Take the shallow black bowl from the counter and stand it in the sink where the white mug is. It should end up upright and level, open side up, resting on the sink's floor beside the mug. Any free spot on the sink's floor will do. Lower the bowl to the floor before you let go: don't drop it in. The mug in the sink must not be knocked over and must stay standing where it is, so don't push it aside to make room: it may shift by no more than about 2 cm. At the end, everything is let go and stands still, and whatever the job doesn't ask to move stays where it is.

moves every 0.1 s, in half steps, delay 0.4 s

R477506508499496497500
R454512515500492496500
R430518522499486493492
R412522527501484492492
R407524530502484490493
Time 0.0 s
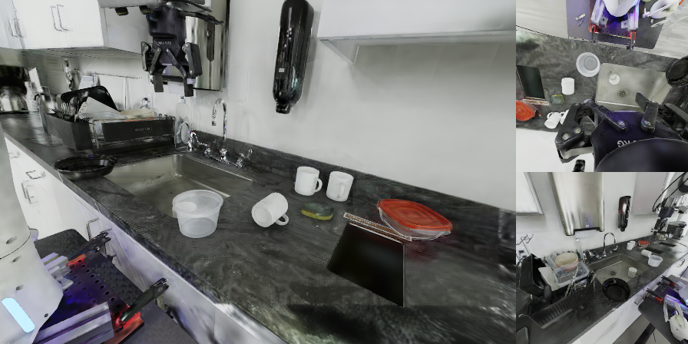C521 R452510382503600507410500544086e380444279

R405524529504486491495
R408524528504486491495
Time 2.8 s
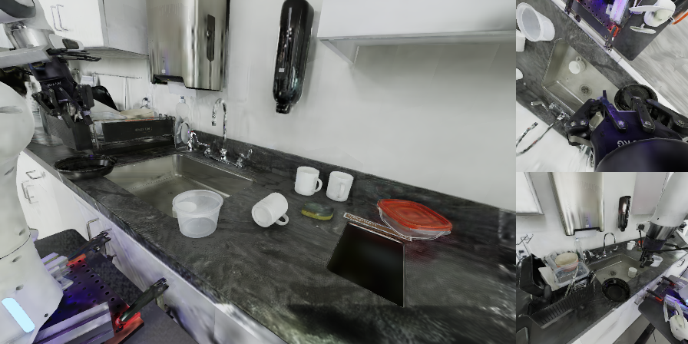C521 R374537405526596510404527491041e381441286

R439528541500490496500
R441530542498490495500
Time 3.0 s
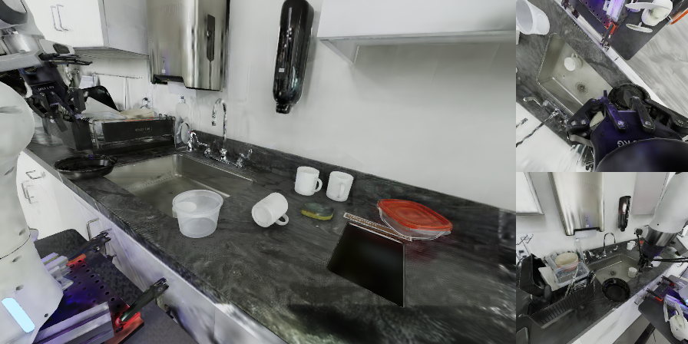C521 R367540407528595511405529487041e381440290

R436532542498488495500
R424538546499486493500
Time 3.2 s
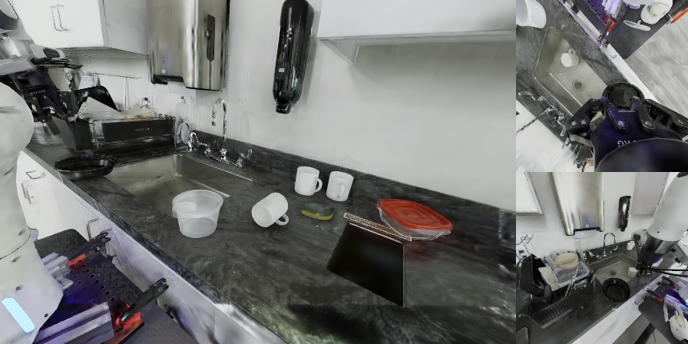C521 R360544409530595512407532482041e381438296

R413546545498486495500
R410550546498486495500
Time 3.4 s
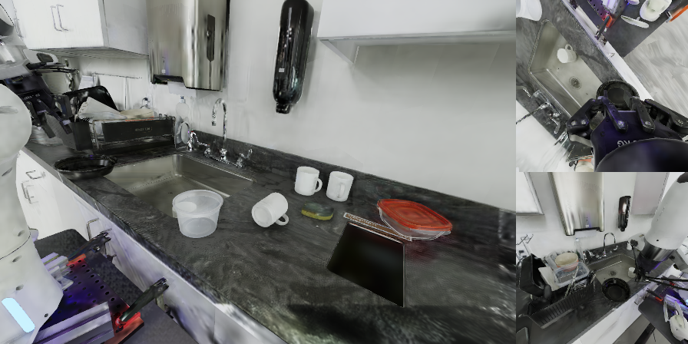C521 R356546410531594512408533479041e381437301

R413550545496486498500
R432538536495492502500
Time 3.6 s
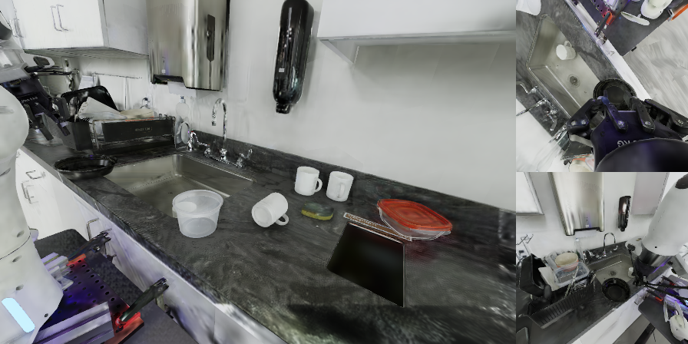C521 R352549412533593514410536475041e381436307

R443534530492496503500
R453528528493496501500
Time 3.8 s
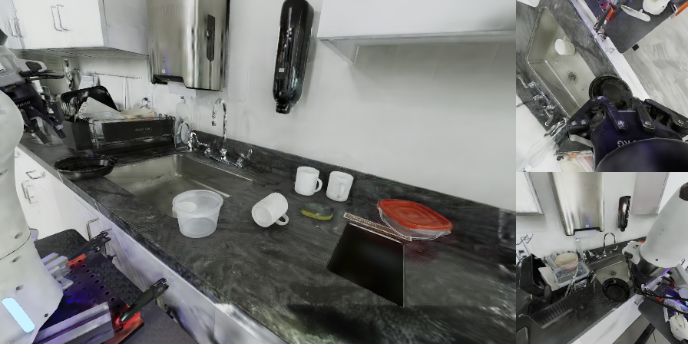C521 R347552414536592516413539471041e383436316

R457526523496496498500
R462522516
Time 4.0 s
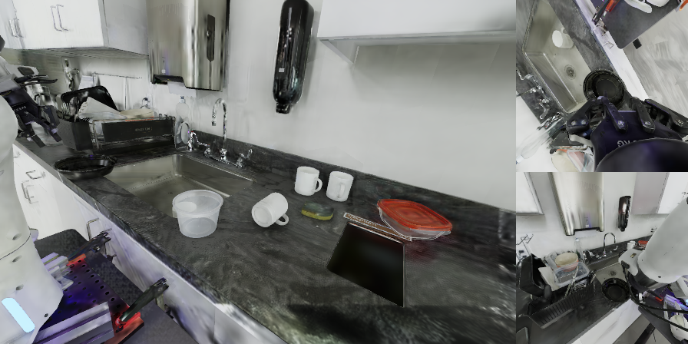C521 R341556416536592518415540467041e386436326

R468518514498498495500
R477512514
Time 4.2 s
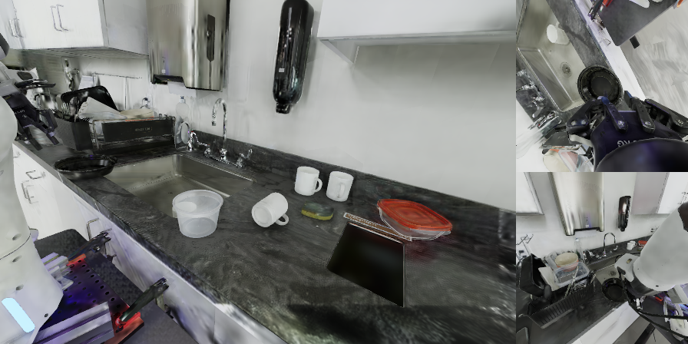C521 R338559418535592517415539465041e390437335

R480508515501498494500
R484508517
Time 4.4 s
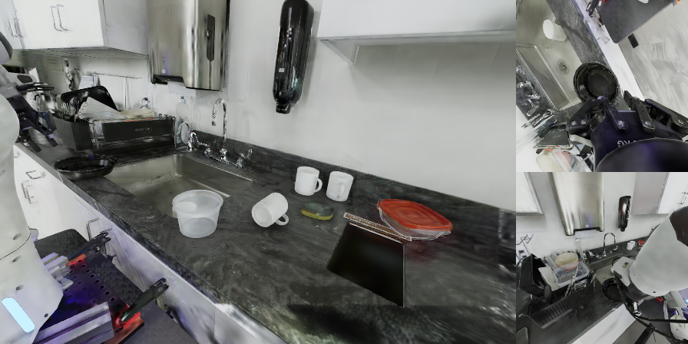C521 R335561419534592517415538463041e392439342

R487506516
R488506517501500494500
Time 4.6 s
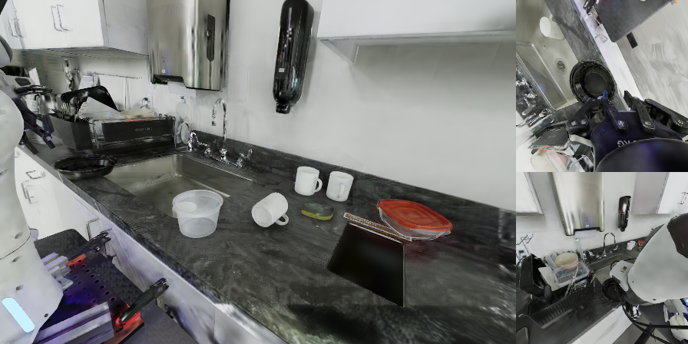C521 R333563419534592517416538462041e393440346

R493502517
R496498515
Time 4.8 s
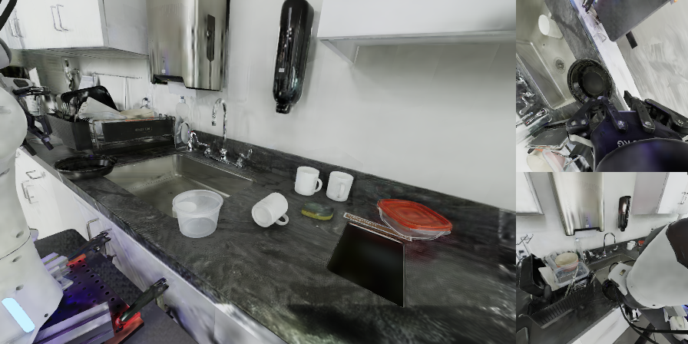C521 R331564419535592517416538461041e393442349

R499496513
R501494513
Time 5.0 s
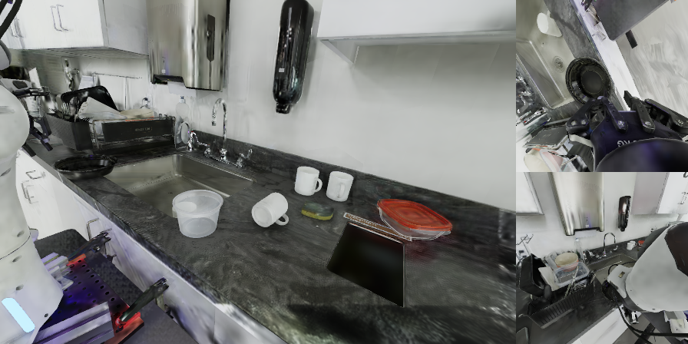C521 R330565420535592517417539460041e393443351

R501494509
R499496506
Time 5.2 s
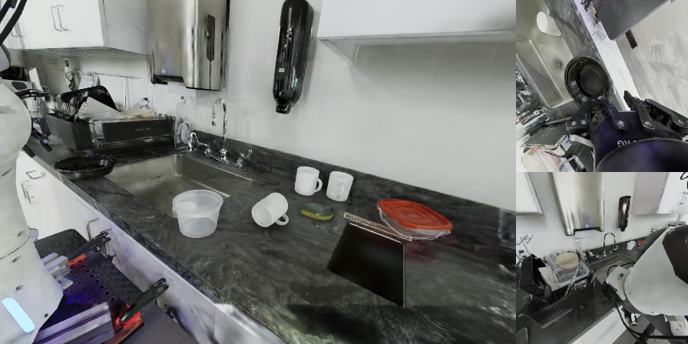C521 R330565420535592516417539460041e393443352

hold
hold
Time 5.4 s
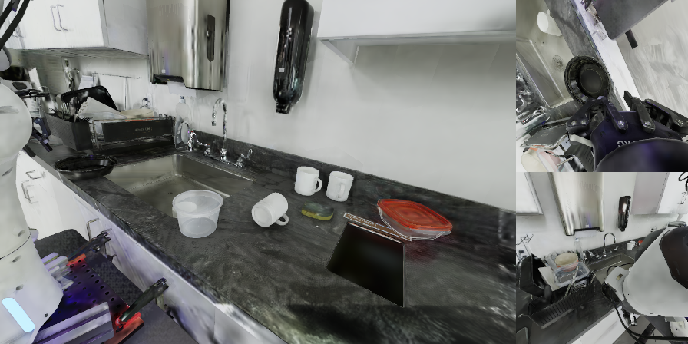C521 R330565421536592517417540460041e393444353

hold
hold
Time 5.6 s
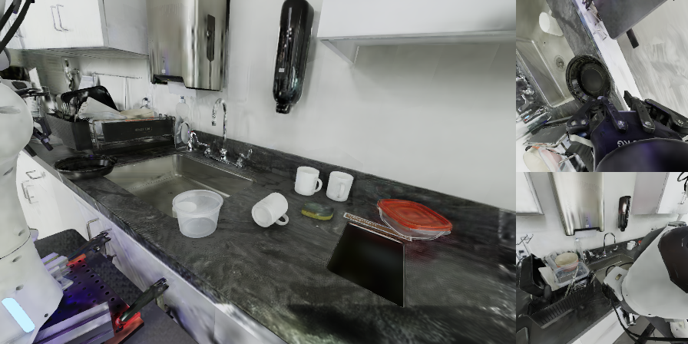C521 R330564421537591517417541461041e393444353

hold
R515522504
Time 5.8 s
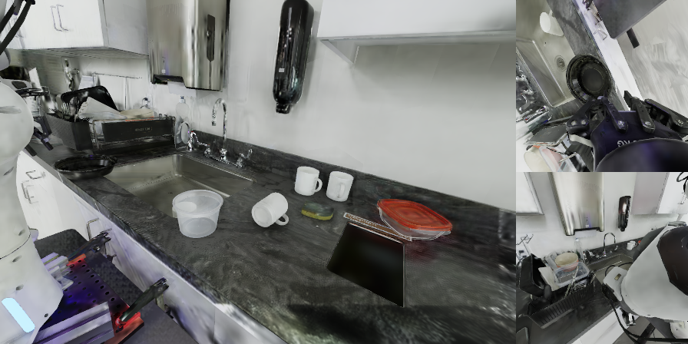C521 R330564422537591517417541461041e393444354

R530546511
R536566513
R533580510
R520574504499498506500
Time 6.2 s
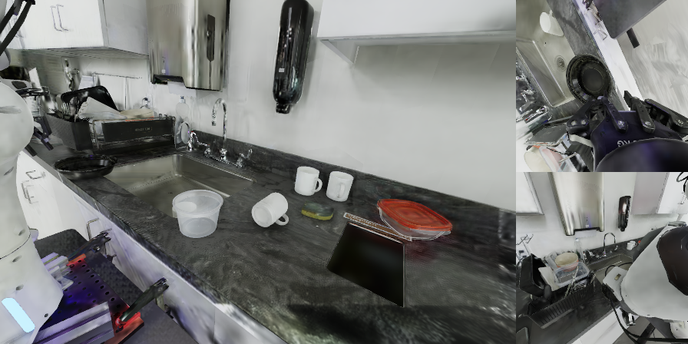C521 R330564422537591517417541461041e393445354

R511564500499498506500
R503542499499498506500
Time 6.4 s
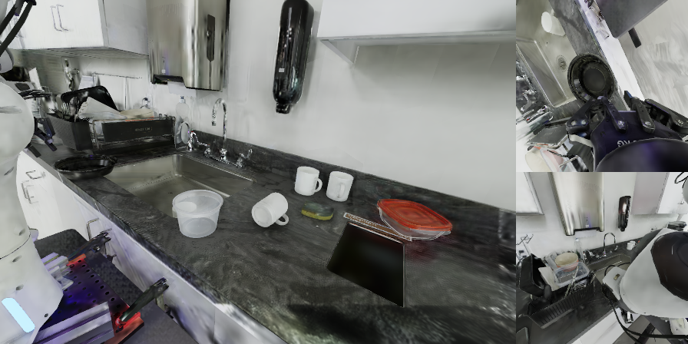C521 R333567424539590517418543462041e394446356

R497526497501498507500
R493512497501498507460
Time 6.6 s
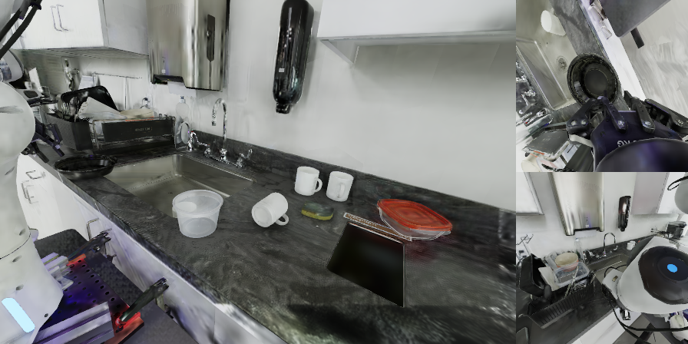C521 R336573425540590517418543462041e394447359

R493506497501498507460
R493504497502498505463
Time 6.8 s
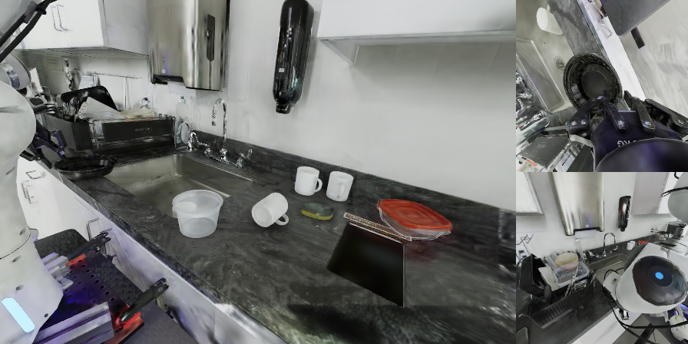C521 R338577425540590516418543461041e395449361

R494504498502498505472
R497504497502498505482
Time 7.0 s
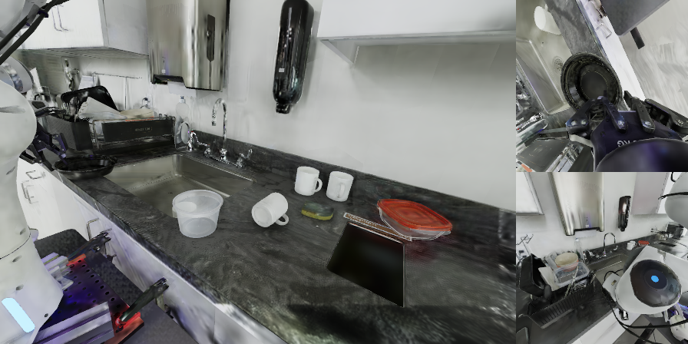C521 R338578425539591516418542461038e395449362

R500502496501498503488
R502502496501498503488
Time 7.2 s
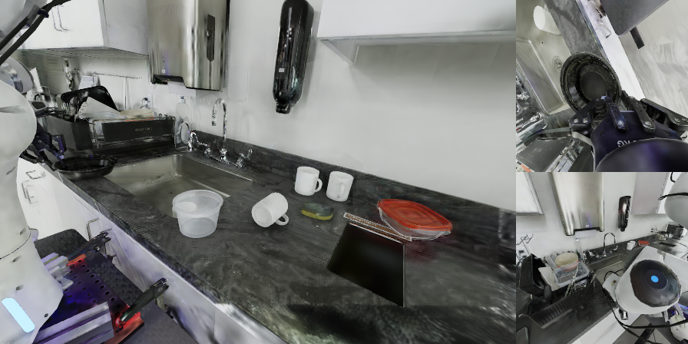C521 R337578425539591516418542461019e395449362

R502502496501500503488
hold
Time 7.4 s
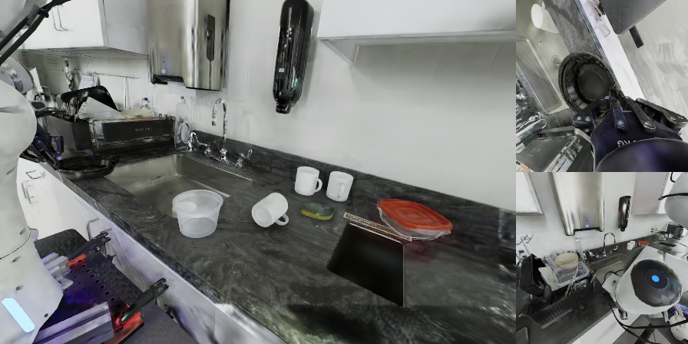C521 R337578425538591517418541461013e395449362

hold
hold
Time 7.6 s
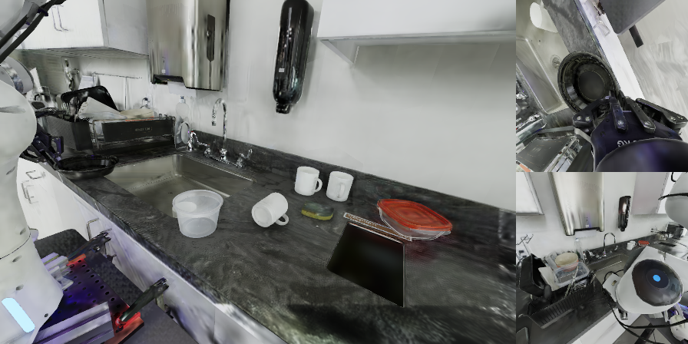C521 R337578425537591517418541461013e395449361

hold
R503488499
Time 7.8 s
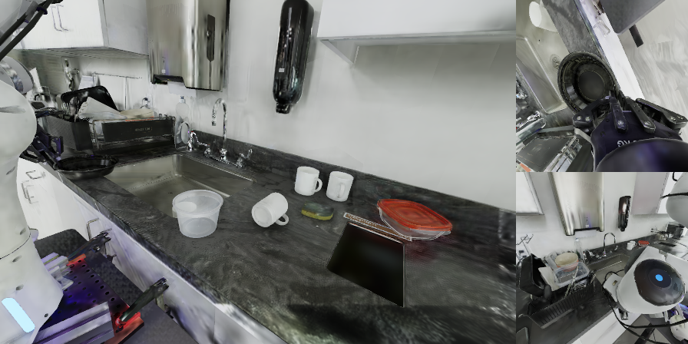C521 R337578425537591518418541461013e395449361

R503474499
R515442504
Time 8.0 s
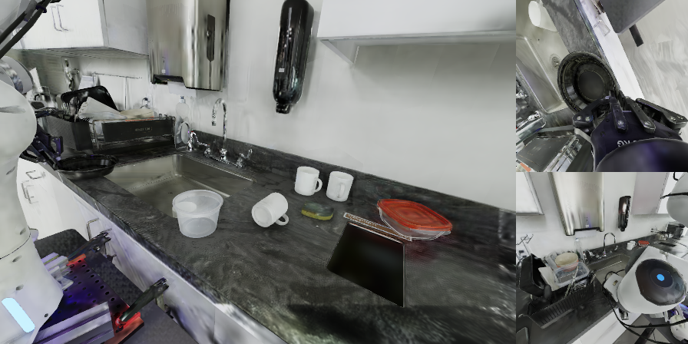C521 R337578425537591518418541461013e395448360

R527412507
R527418507
R523438503500496496490
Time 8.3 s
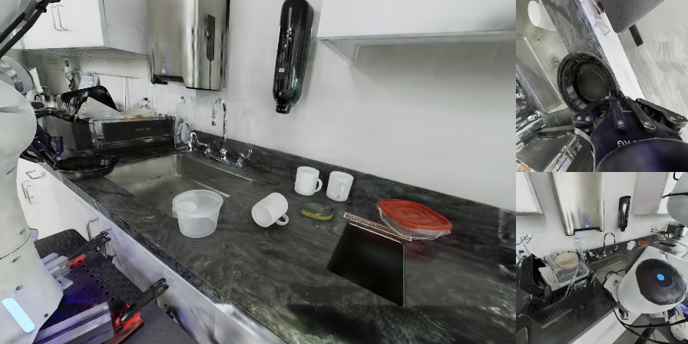C521 R337578425536592518417540462013e395448360

R513464495498494495490
R505480489495494496490
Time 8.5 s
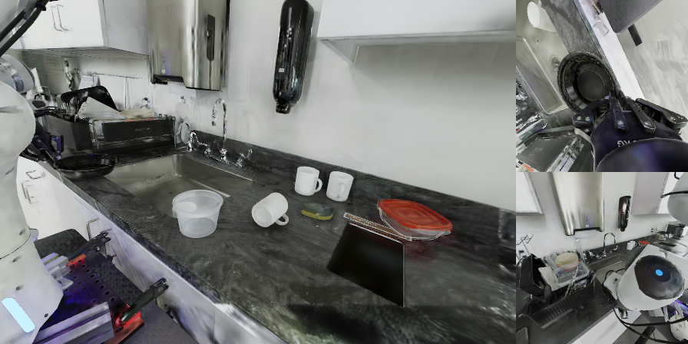C521 R337575425535592517416539463013e395446358

R502486490494494498490
R501486494494496498490
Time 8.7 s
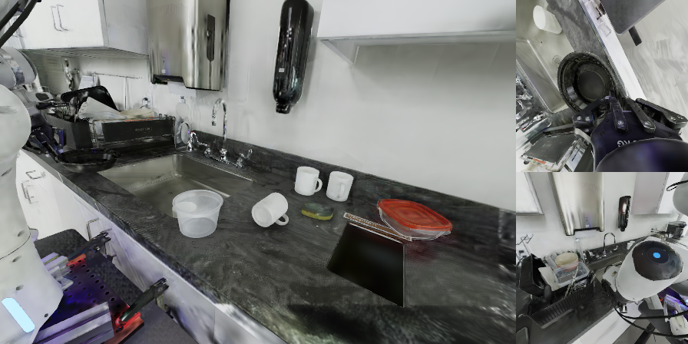C521 R339570427535592518416540464013e396444354

R502484496
R503486499
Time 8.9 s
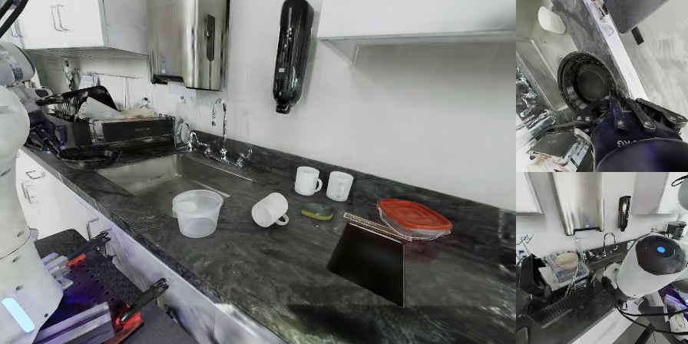C521 R340569427536591518416541463013e395443353

R503490499
R503494499
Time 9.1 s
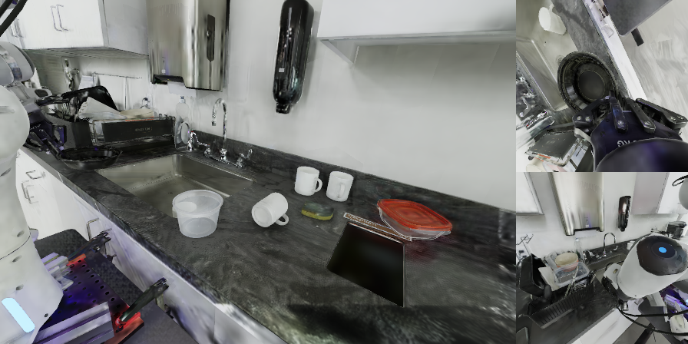C521 R340569426536592517417540462013e395443352

R503498499
hold
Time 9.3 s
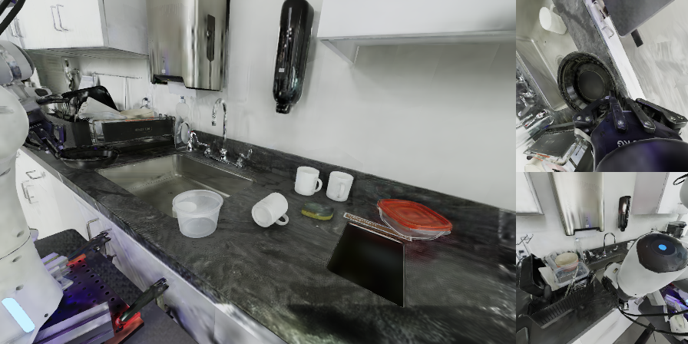C521 R340568426536592517417540461013e395443351

hold
hold
